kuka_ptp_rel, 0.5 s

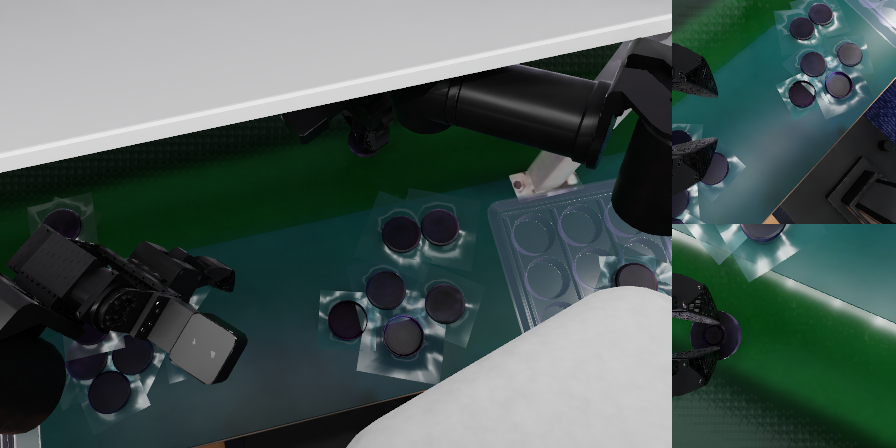R joints -72 -13 91 -60 10 23 72, 543 -71 69, 3 -1 -100, 91 42 2, 24. L joints -39 77 -52 -140 -9 15 -74, 301 181 209, 0 -26 -97, -70 69 -19, 40. Camera 158 66 888, 29 -7 -95, -23 -97 0

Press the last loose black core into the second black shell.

R: PTP_REL {A1 1.84, A2 -4.79, A3 7.67, A4 -27.09, A5 6.04, A6 9.56, A7 0.60}
R: GRIP(13.2)
L: GRIP(38.6)
